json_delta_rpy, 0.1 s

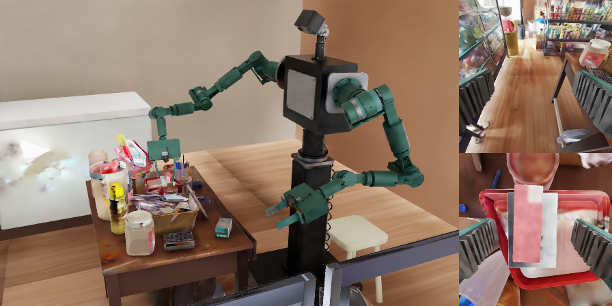R 580 -259 150, 2 35 -94, 100 -4 1, 75. L 362 466 248, 94 -1 -35, -1 -100 2, 80. Camera 937 1617 948, -32 -88 -34, -94 34 0

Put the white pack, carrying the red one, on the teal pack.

{"right": {"position": {"x": -0.1, "y": 0.1, "z": -2.2}, "grip": 0.91}}
